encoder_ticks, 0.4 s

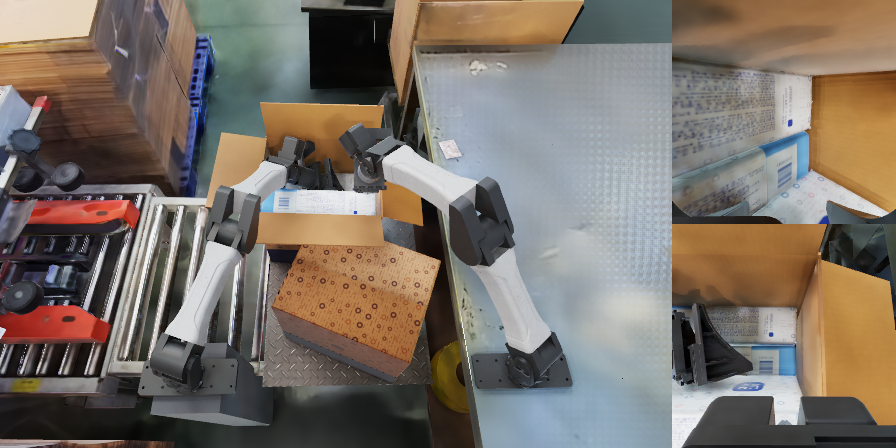R joints 37 142 122 -46 18 36, 452 -48 333, 49 -3 -87, -5 -100 0, 0. L joints -19 174 142 -27 42 -35, 510 34 207, 15 -75 -64, -1 -65 76, 74. Camera -122 46 1212, 48 -1 -88, -2 -100 0
2467,3664,3432,1522,2255,2453,0,1831,4028,3664,1740,2524,1655,74

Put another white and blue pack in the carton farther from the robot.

2467,3664,3432,1522,2255,2453,0,1832,4013,3646,1760,2519,1655,74
